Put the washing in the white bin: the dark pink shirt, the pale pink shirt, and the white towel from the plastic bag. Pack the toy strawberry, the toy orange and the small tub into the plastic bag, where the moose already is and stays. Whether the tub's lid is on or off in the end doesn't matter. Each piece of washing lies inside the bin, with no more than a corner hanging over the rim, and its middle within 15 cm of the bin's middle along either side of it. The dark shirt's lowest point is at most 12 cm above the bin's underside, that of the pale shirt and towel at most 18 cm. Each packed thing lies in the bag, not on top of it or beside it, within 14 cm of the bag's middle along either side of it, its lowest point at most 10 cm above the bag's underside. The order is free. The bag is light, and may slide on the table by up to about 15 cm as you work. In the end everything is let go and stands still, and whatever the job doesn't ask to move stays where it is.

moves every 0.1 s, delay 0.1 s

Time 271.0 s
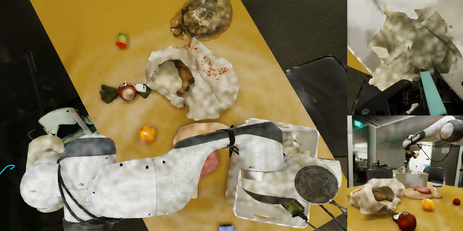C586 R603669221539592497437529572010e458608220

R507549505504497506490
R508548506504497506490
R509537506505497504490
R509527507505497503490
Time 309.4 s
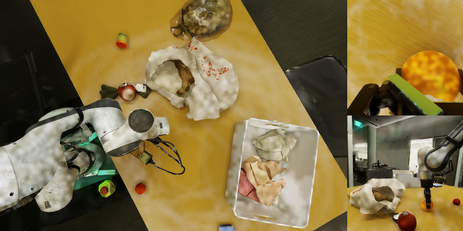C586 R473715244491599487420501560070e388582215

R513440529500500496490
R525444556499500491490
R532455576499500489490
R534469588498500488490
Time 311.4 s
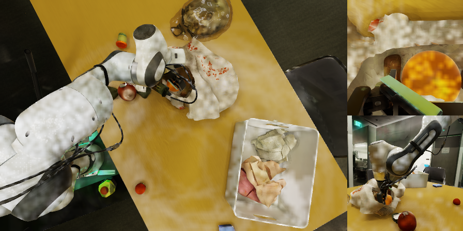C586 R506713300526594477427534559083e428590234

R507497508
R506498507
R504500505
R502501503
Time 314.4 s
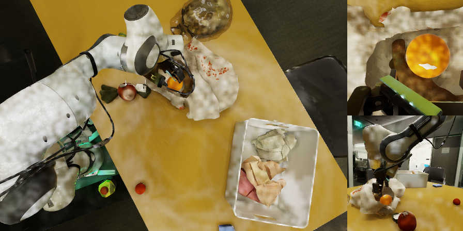C586 R504695306528593477429536561082e421587233

R448449540507514506500
R440471548510522507500
R437489554512528508500
R436501557513531509500
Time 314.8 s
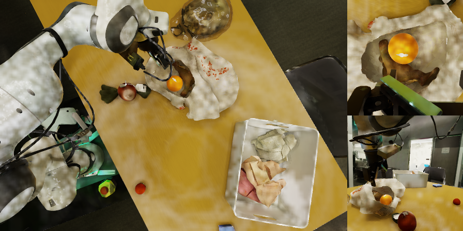C586 R489678317524595479439531572082e412585232

R435508559513533509500
R436510561513534510500
R436510562513535510500
R436510562513535510500
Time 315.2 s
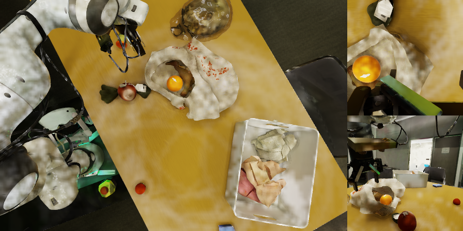C586 R469678332514598486464518591082e412585235

R436511562513535510500
R443517558512531510505
R451523553512527509505
R468527539509519508500
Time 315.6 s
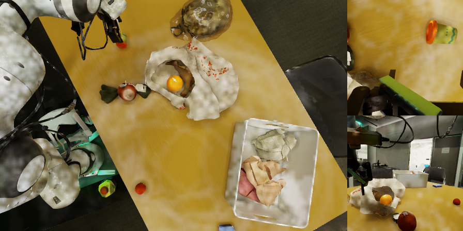C586 R451680347507600494494507600086e414587239

R482529527507512507500
R492522517504507506500
R497516512504505505500
R498509510503503504500
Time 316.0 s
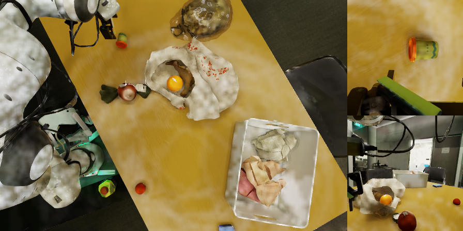C586 R445686353503600497505503600087e416588243

R499505509503503503500
R499504508503502503500
R499504508503502503500
R498504507503502503500
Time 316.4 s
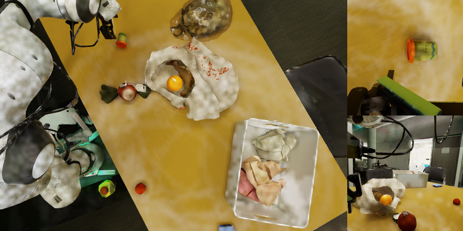C586 R445687355502600498506501600087e417589243

R499504505502501503500
R500503502
R501502501
hold
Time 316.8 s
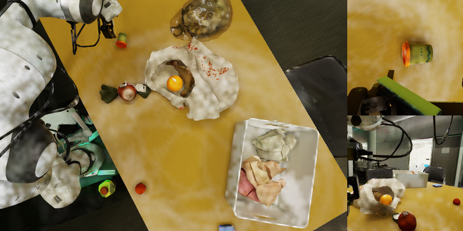C586 R445688356500600500508500600087e417589244

hold
hold
hold
hold
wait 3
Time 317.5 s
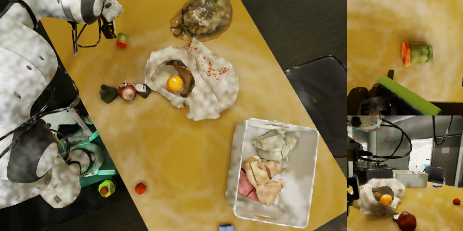C586 R445689356500600500508500600087e418589244

hold
hold
hold
hold
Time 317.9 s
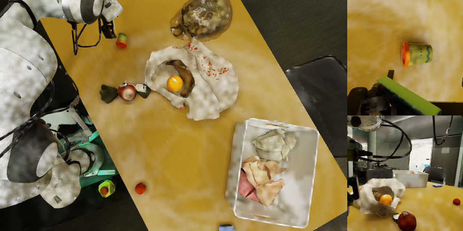C586 R445688356500600500507500600087e418590244

hold
R500513498
R501527497
R501550497
R502569496499501500500
R504575497
R505572498499502498500
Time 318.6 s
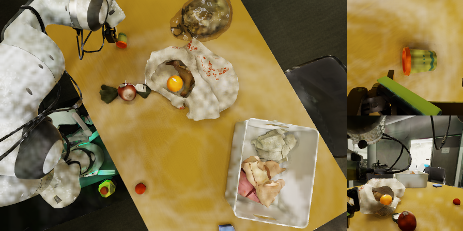C586 R444702355498600501506500600087e421592246

R504558500499502497500
R502544501500502497500
R501526501500502496500
R502514500500502496500
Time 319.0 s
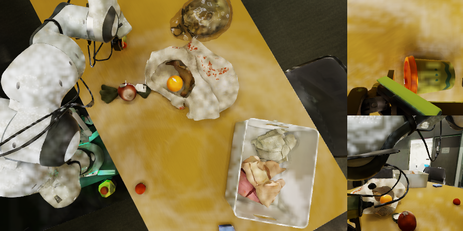C586 R445716355496600501506500600087e426595250

R502507499499502496460
R503505499499502496460
R503505498499502496460
R503505498499501496460
